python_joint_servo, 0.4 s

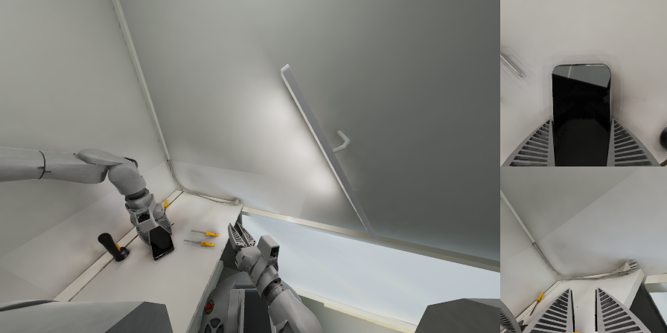R joints -115 -8 -27 -122 15 3 5, 244 86 104, 86 51 -10, 40 -77 -49, 28. L joints -61 78 160 -103 17 -28 -55, 251 411 31, 1 0 -100, -60 80 -1, 71. Base. Camera -118 27 597, 86 -1 -51, 0 -100 0
right.servo_j([-2.000, -0.133, -0.478, -2.134, 0.266, 0.053, 0.087])
right.gripper.move(0.028)
left.servo_j([-1.073, 1.366, 2.788, -1.804, 0.295, -0.490, -0.964])
left.gripper.move(0.071)
base.move(0.000, 0.000, 0.000)

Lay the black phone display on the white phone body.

right.gripper.move(0.030)
left.servo_j([-1.053, 1.359, 2.788, -1.799, 0.301, -0.489, -0.944])
left.gripper.move(0.067)
